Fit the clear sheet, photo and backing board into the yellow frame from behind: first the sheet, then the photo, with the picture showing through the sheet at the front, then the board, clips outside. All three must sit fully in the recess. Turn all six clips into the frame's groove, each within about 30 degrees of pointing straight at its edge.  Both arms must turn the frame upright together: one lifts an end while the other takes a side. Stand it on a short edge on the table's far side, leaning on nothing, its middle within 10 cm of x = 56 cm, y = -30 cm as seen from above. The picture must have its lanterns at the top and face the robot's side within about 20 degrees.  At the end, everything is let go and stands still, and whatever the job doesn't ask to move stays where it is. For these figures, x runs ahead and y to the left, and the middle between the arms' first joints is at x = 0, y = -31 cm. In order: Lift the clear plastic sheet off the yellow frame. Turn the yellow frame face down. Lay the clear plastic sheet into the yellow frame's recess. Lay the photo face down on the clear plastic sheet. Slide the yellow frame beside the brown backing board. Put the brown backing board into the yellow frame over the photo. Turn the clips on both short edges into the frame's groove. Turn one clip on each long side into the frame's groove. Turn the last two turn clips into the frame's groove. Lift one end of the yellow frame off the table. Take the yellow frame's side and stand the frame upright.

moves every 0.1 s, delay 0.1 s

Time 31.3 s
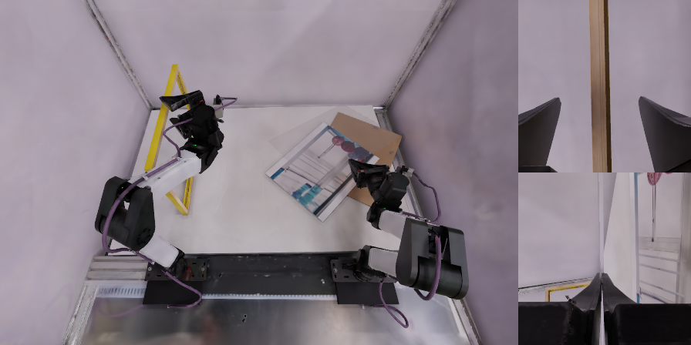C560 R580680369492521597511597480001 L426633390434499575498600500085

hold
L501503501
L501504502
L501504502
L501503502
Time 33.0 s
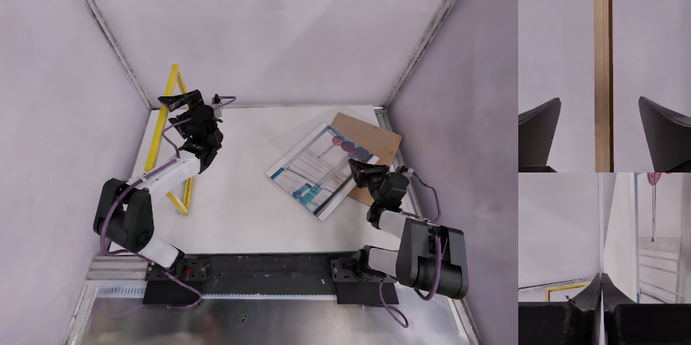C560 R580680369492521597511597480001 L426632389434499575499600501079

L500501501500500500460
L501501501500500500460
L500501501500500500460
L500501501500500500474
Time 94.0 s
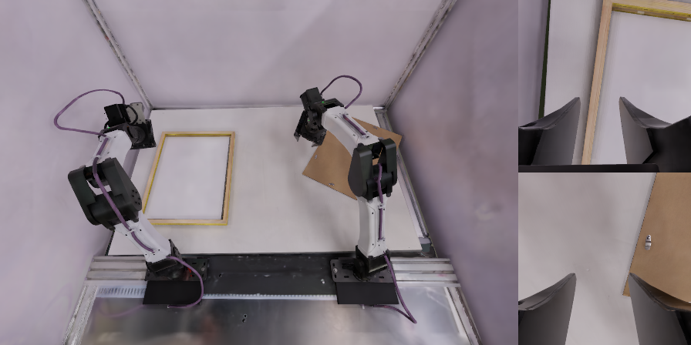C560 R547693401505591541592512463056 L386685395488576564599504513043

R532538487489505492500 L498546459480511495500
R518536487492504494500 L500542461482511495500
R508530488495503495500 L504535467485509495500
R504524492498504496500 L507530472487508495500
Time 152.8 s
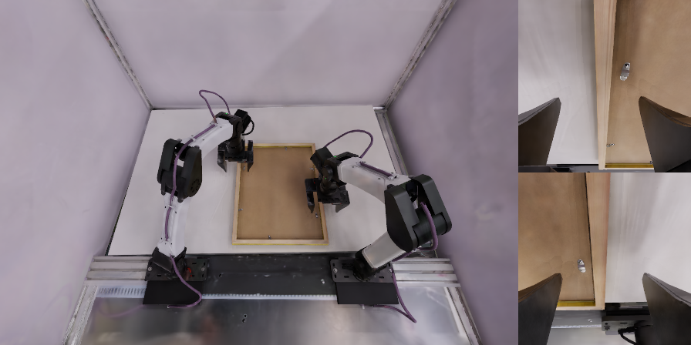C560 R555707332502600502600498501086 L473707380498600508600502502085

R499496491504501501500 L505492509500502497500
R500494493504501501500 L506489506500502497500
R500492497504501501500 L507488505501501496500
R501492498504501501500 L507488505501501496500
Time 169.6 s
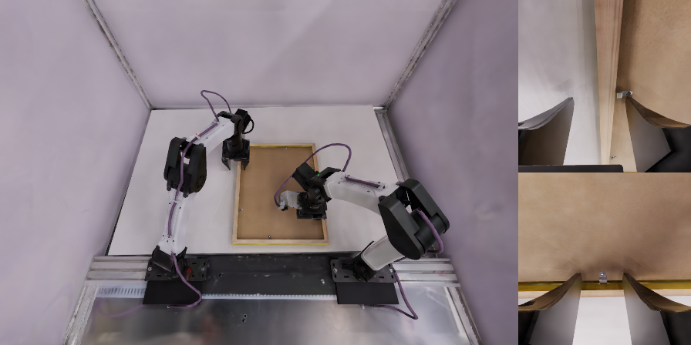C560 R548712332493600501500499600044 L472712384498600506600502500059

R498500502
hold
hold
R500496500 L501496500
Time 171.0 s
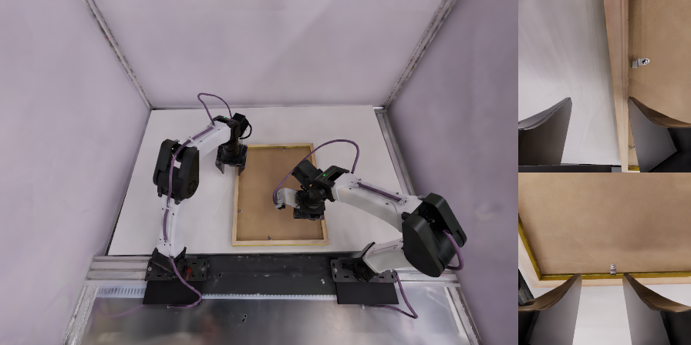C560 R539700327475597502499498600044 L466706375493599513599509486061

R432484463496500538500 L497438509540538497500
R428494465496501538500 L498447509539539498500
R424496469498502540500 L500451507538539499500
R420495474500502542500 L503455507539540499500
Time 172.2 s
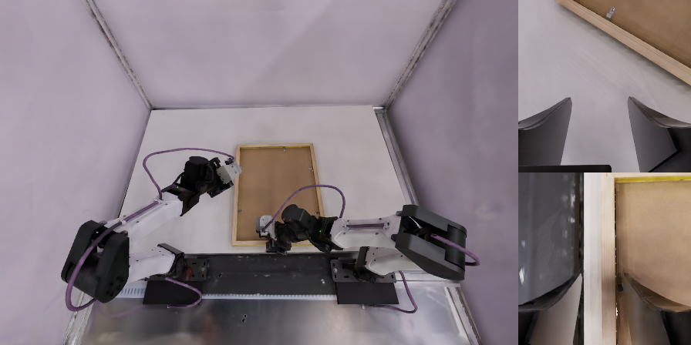C560 R501707303420559498500504600044 L458694362539561569547551428061

R489486507503501507500 L529468503546545496500
R491488506503501506500 L529467500547546496500
R492489506503501505500 L530469497547547497500
R493491505503501505500 L528467495545543497500
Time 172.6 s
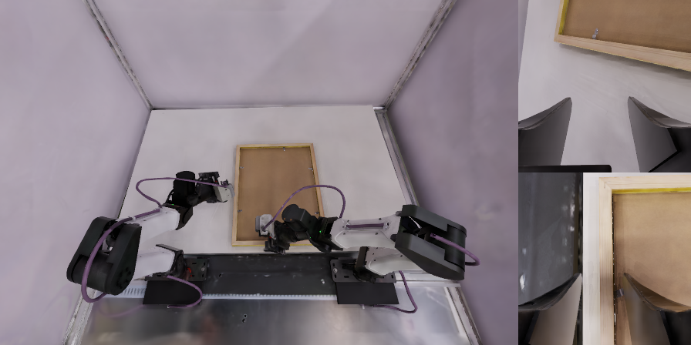C560 R499706304418557498500503600044 L459699360562544565523569431061

R495493504502501503500 L527463494543539496500
R497495503 L525459494539533496500
R499497502 L521460494535529496500
R499498502 L517463493529523497500
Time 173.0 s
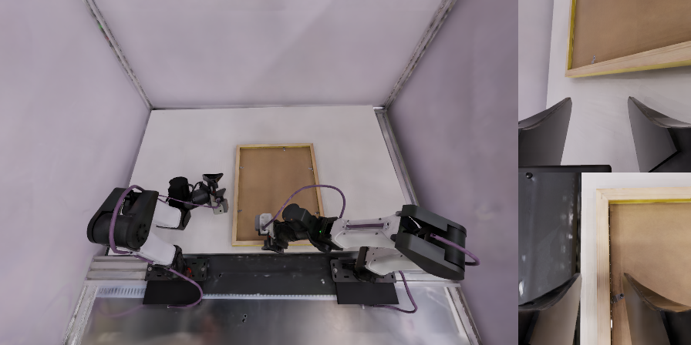C560 R498704304416554500500501600044 L463700359579528554507583445061

R499498501 L514469493523518497500
R499498501 L512473493518514498500
R499498501 L510477494514511498500
R499498500 L508480494511509498500
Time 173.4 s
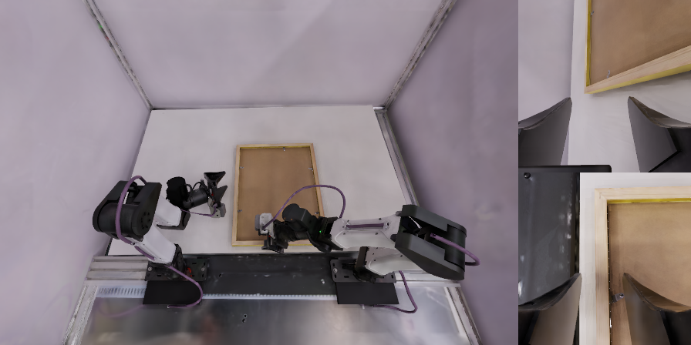C560 R498704305416554500501501600044 L465697359585521548503590457061

R499498500 L507482495509508498500
R499498500 L506483495508508498500
R499498500 L506485495507507498500
R499498500 L505487496506505498500
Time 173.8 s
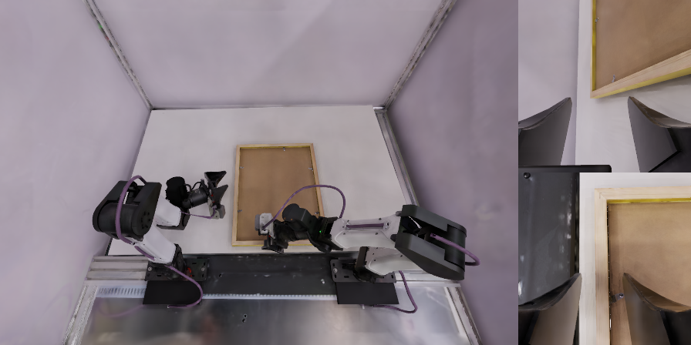C560 R498704305416554500501501600044 L465695358587518546502592461061

L504490498504503499500
L502494499
L501498499
L500502500
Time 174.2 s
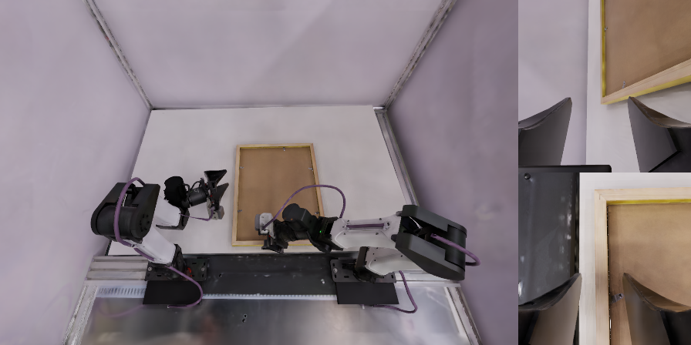C560 R497704305416554500501501600044 L466691358589514543502594466061

L500506500
L499506500
L499506500
L499505500
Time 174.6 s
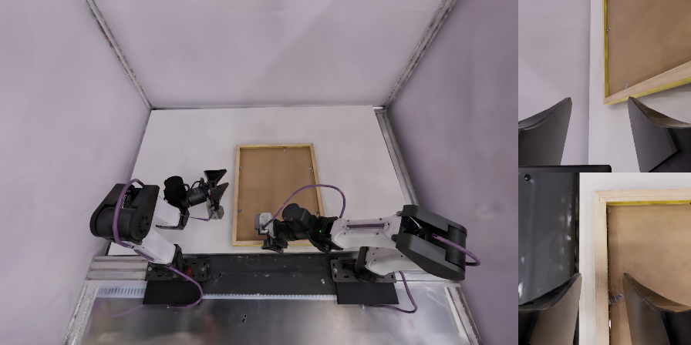C560 R497704305416554500501501600044 L466691358589514543502594466061

L500504500
L500503501
L499502501
L498501502
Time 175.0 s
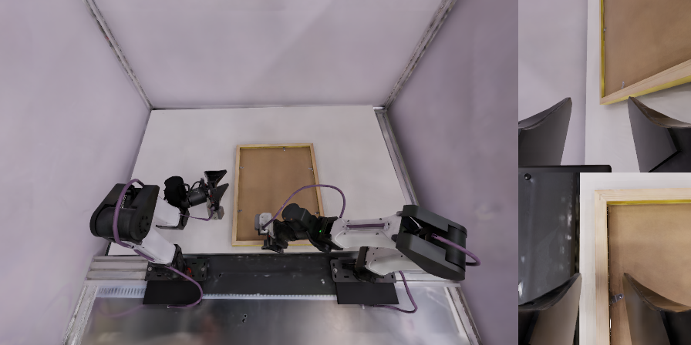C560 R497704305416554500501501600044 L466692357589515543501594465061

L498501502
hold
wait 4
L505480505503504502500
L509461510506507505500
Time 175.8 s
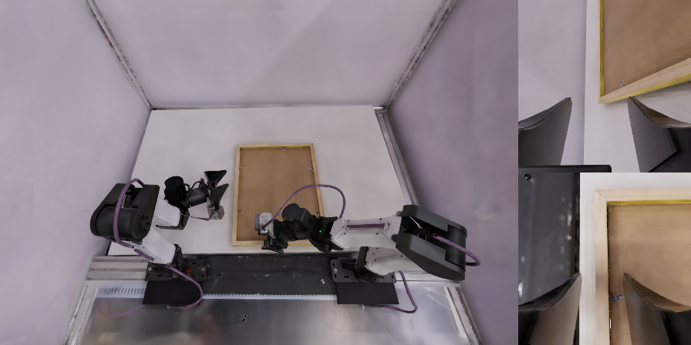C560 R497704305416554500501501600044 L466692357589516543501593464061

L523450518509510508500
L536451519510512509500
L551479515503513511500
L555500515499511511500
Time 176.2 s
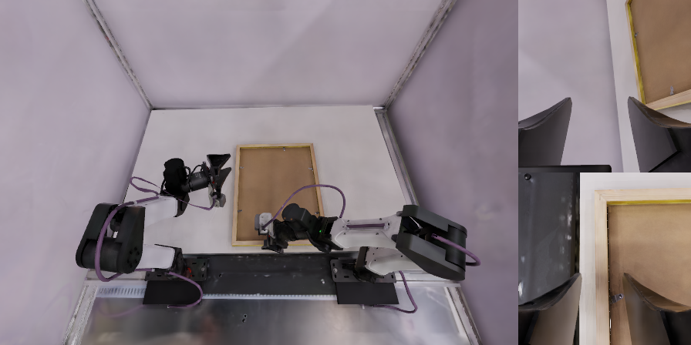C560 R497704305416554500501501600044 L473674364591515538493597479061

L555503519501508511500
L555497522505507511500
L555490524508507510500
L555485526509507509500
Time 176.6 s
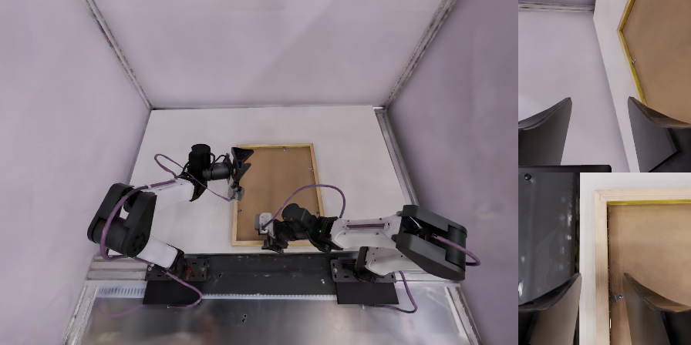C560 R497704305416554500501501600044 L492675369593525526480596480061

L547487523508506508500
L540491518507505507500
L529494512505504506500
L523494509504503505500
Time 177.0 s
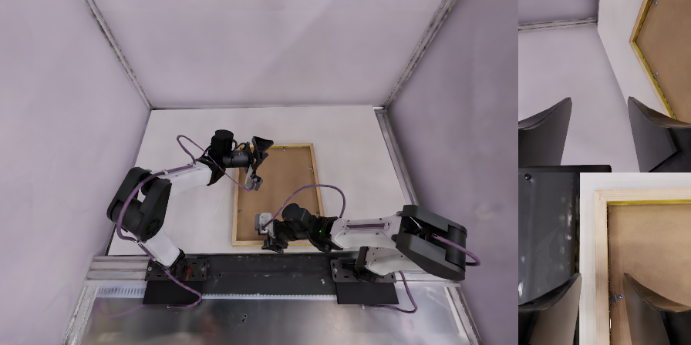C560 R497704305416554500501501600044 L507672376593530522472595489061

L517494506504502503500
L513493505504502502500
L509493503503502501500
L507492502
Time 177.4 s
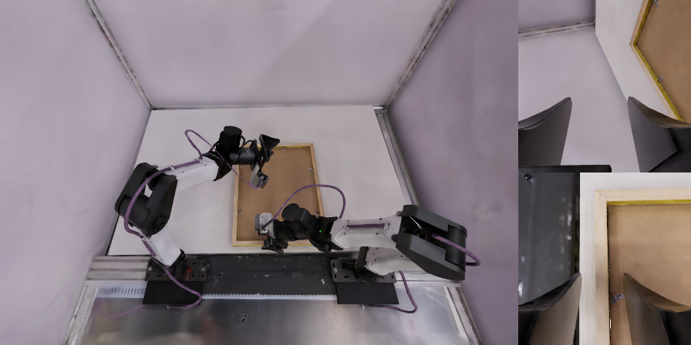C560 R497704305416554500501501600044 L511673378592533521468594491061

L505490501
L505490501503501499500
L505489501503501498500
L505489501503501498500
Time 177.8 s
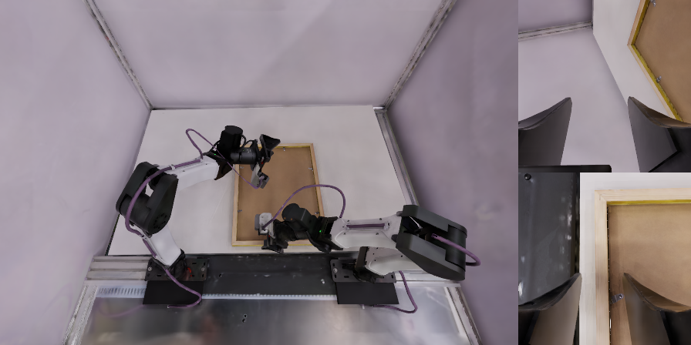C560 R497704305416554500501501600044 L511673378592534520467594491061

L505490501503501498500
L504491501502501498500
L503493501
L501495501
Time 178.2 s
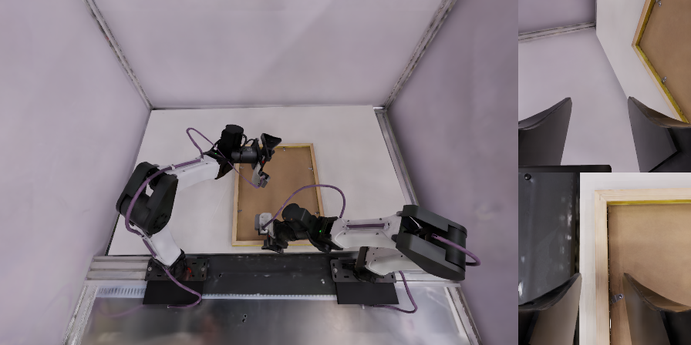C560 R497704305416554500501501600044 L512672378592533520467594493061

L501497500
hold
hold
hold
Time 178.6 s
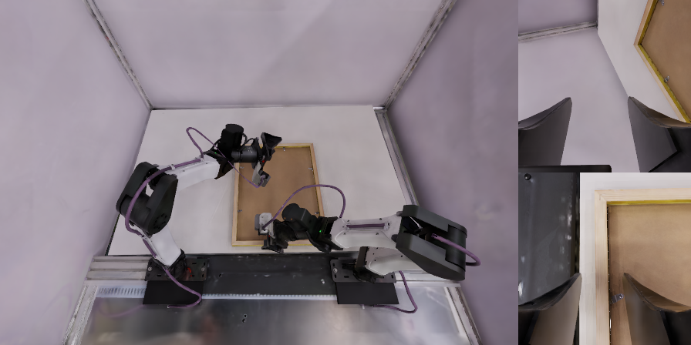C560 R497704305416554500501501600044 L513671378592533520468594493061

hold
hold
hold
hold
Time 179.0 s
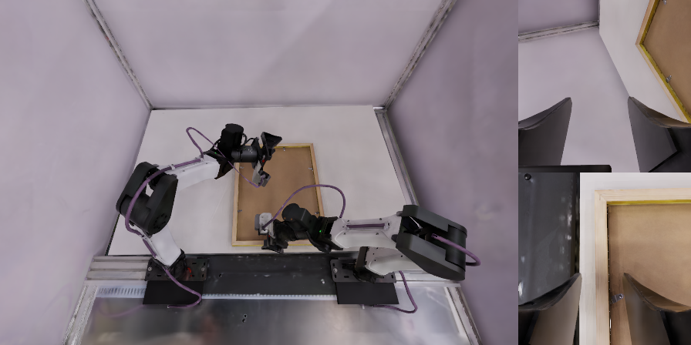C560 R497704305416554500501501600044 L513671379592532521468595494061

L505504496500505500500
L511507493500509500500
L515509492500512500500
L516510491500513501500
L512510491499511501500
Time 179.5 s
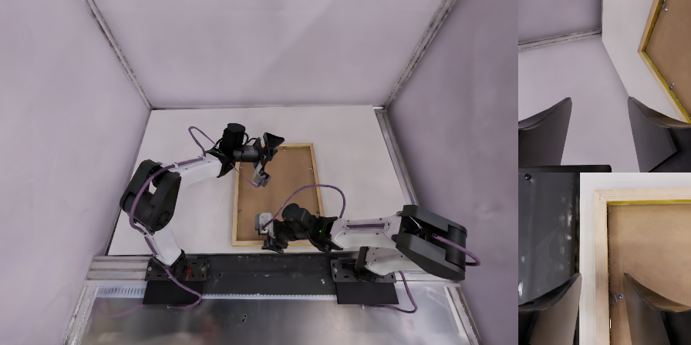C560 R497704305416554500501501600044 L515671378594531515469595497061

L508509491499509502500
L504508492498506502500
L502508493498504502500
L501508495497503502500
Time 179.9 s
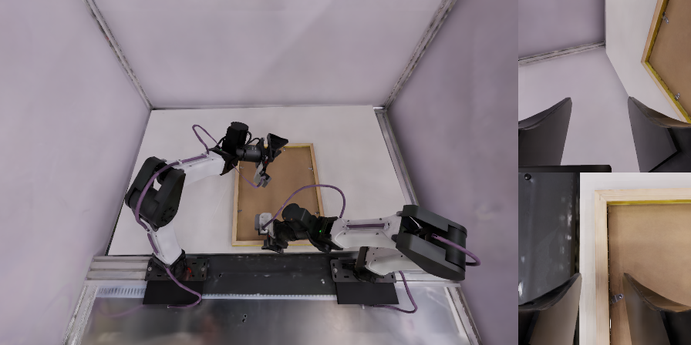C560 R497704305416554500501501600044 L518672377595531508469595500061

L501508496497502502500
L500508496497502502500
L500508496497501502500
L500507497498501502500
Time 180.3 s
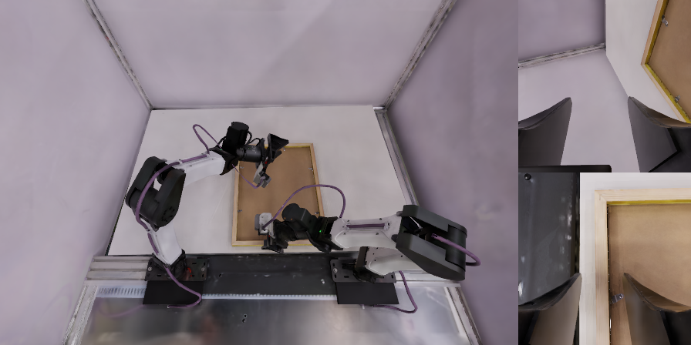C560 R497704305416554500501501600044 L518672376595531507469595500061

L500505498
L500503499
hold
hold
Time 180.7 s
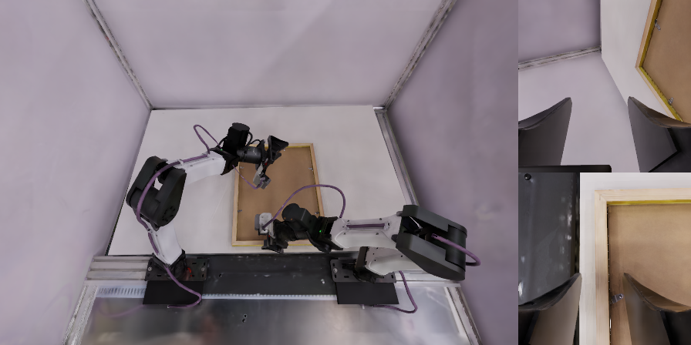C560 R497704305416554500501501600044 L518674375594533506467595499061

hold
hold
L479501494498496497500
L458503488495491495500
L438504481493487493500
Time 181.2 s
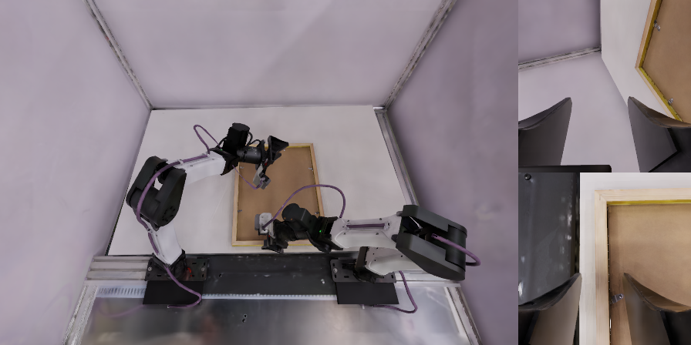C560 R497704305416554500501501600044 L517675374594533505467594497061

L428496481493484491500
R512498519500500493500 L429485485496484488500
R524496537501499485500 L432485484496484488500
R534494552501499478500 L433492482495485488500
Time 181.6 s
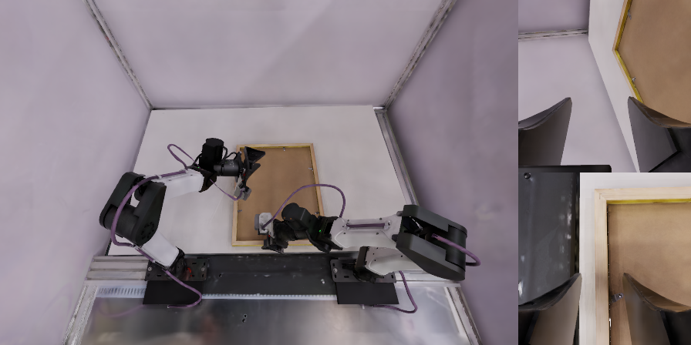C560 R498703307417556501502501600044 L496678368594529517474595484061

R543497554500497474500 L433496480493485489500
R550508544497494470500 L437507478492485489500
R556521537494492467500 L442517476491484488500
R558527535492493466500 L461528478492487489500
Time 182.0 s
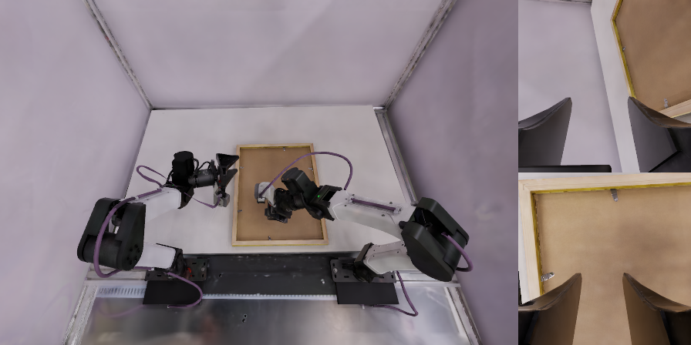C560 R505695330428569509507494600044 L475679363592522532486596475061

R558524535492493468500 L476533482493488491500
R557519537493494469500 L489524490497491493500
R557516540494494469500 L492517494499492494500
R557515541494495469500 L492507499502492495500
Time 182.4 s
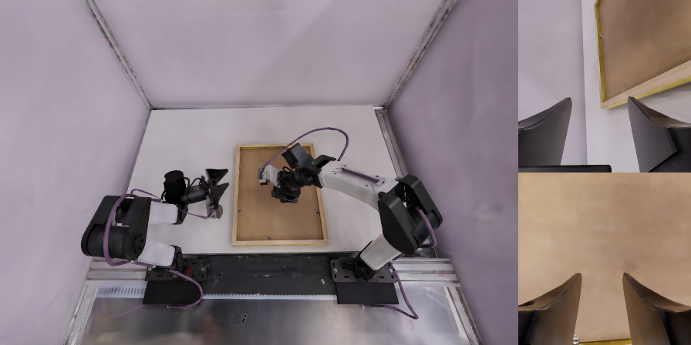C560 R517698347448585506504495600044 L467691357591519538496593463061

R558515541493495469500 L491502501503492496500
R558516538493496471500 L492498501503493498500
R557516535493496473500 L492496502502493499500
R554517530492497476500 L493497501501494499500
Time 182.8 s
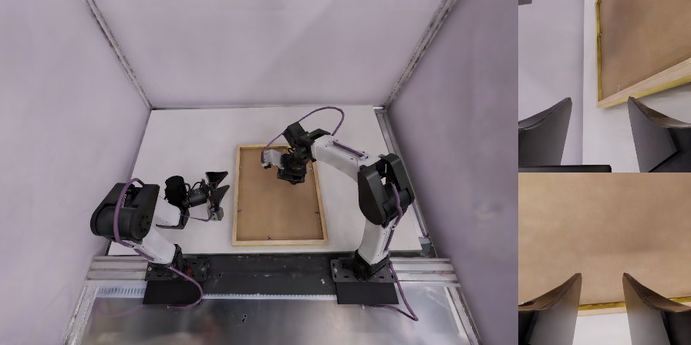C560 R528700365469595507502494600044 L467692356590515540500593464061

R550518528492497480500 L493499500500494499500
R543518521492497484500 L493500499500495500500
R538517514492497487500 L493502498499495500500
R532514506492497489500 L494503498498496500500
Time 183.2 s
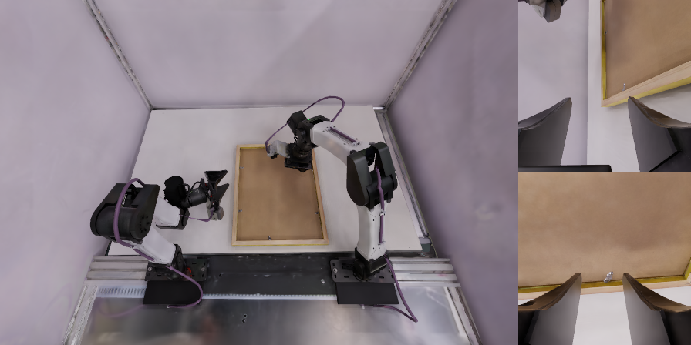C560 R538703379483598507501493600044 L467692357590514542501594466061

R526512503492497491500 L496500500499497500500
R521511498492498493500 L497497502
R519511495492498494500 L498497502
R517511491492499494500
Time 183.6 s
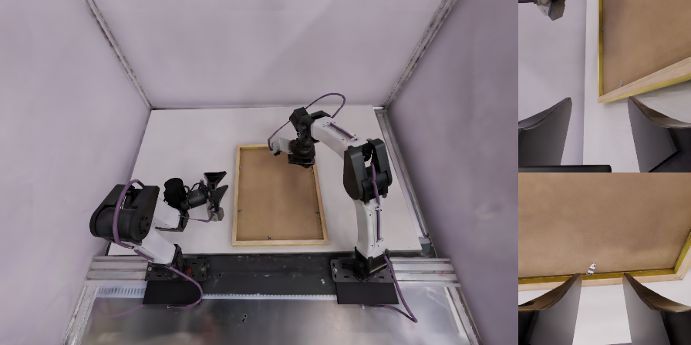C560 R542704384487599507499493600044 L466692356589515544502593465061

R515510489492499495500
R514509489492499496500
R514509489492499496500
R513509489492499496500
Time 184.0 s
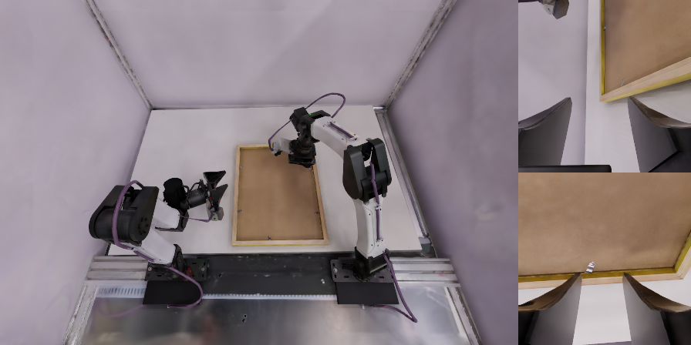C560 R543704384488599506499493600044 L466692357588515545502594465061

R513509489493499496500 L500502499
R512509490493500497500
R509506492495500497500
R505503494497500498500 L501501499
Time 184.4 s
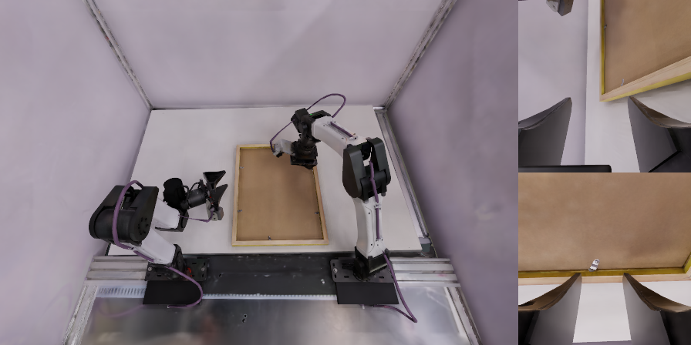C560 R545706382491600502499498600044 L466692357588515545502594465061

R501502496 L501501499
L501502499
hold
hold
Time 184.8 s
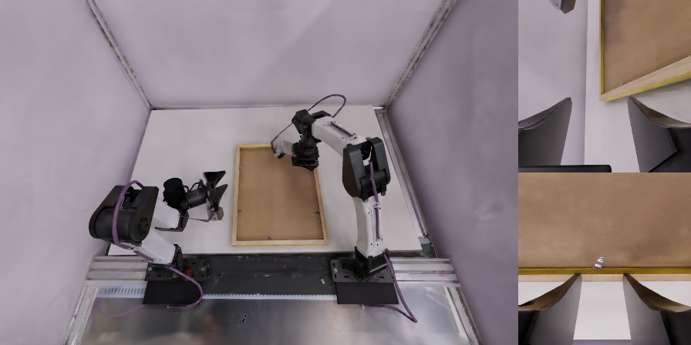C560 R547706381492600500499500600044 L466692357588515545502594465061

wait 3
R499505499500500501482
R499509498500500501482
R499510499500500501487
R497508501
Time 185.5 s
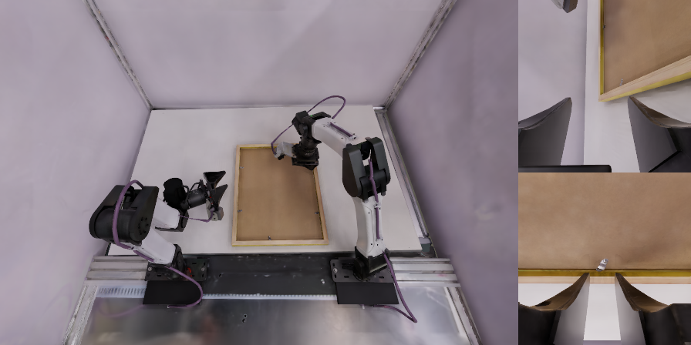C560 R547708380493600498499502600027 L466692357588515545502593464061

R497507504
R497508503
R497509503
R497510503
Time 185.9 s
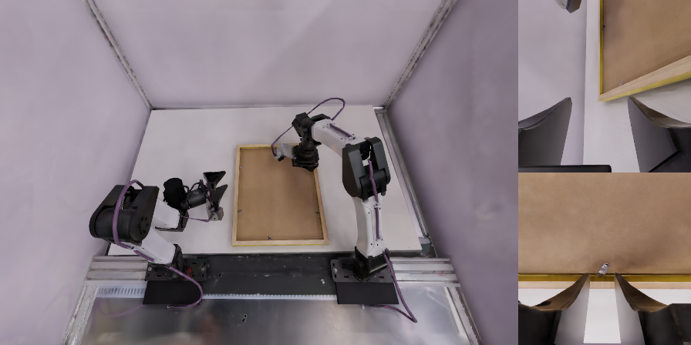C560 R547709380493600499499501600027 L466692357588515545502593464061

R497510503
R498510502
R498509501
R497507501
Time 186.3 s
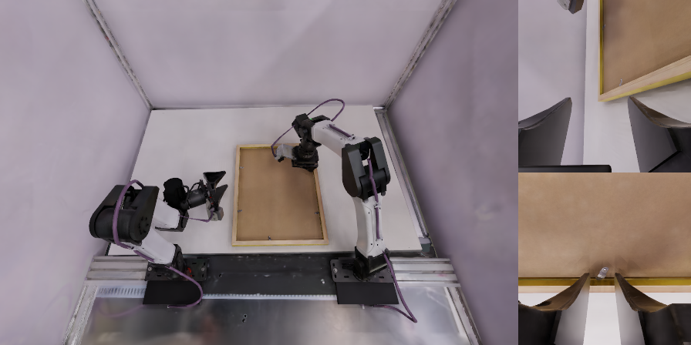C560 R547711380492600500499500600027 L466692356588515545502593464061

R497506502
R498506502
R498505501
R498503500
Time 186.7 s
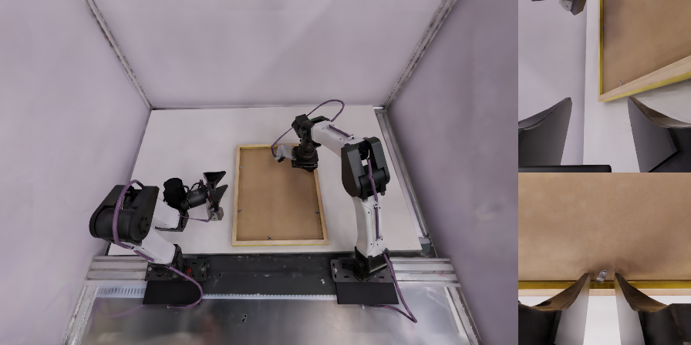C560 R547712381492600500499500600027 L466692356588515544502593464061

R498501500
hold
hold
R499501498
R499501498
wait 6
R500501499500500500474
R500501499500500500474
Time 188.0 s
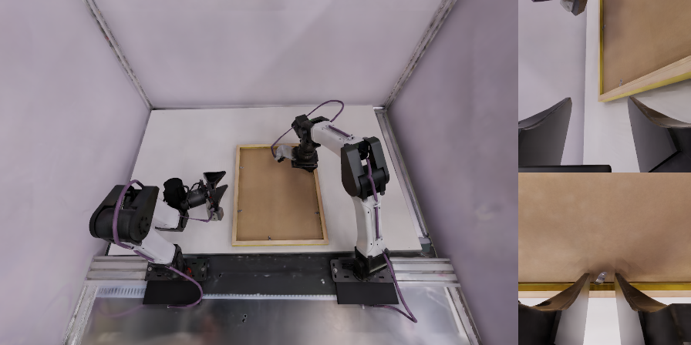C560 R547712381492600500499500600022 L466692356588515544502593464061

R499501499500500500484
R500501498499500500494
R500501498499500500494
R500501498499500500494
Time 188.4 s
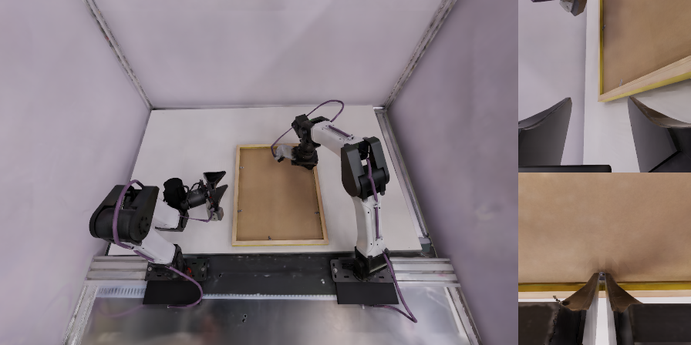C560 R547712381492600501499499600007 L466692356588515544502593464061

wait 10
R500497498499500500538
R500494498499500500538
R500485499499500500532
R501476498
R501472498
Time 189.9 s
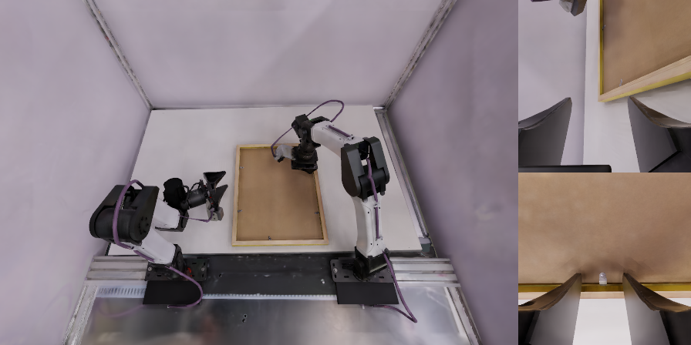C560 R546712381491600499498500600044 L466692356588515544502593464061

R500469502
R490459488503500505500
R481449472503500511500
R471442456503500516500
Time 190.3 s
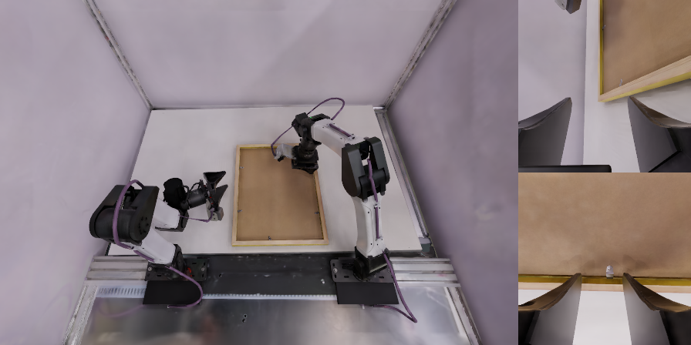C560 R546709378490599496498504600044 L466692356588515544502593464061

R462436448504500520500
R457447444504501524500
R456464442502502525500
R455480442501503527500
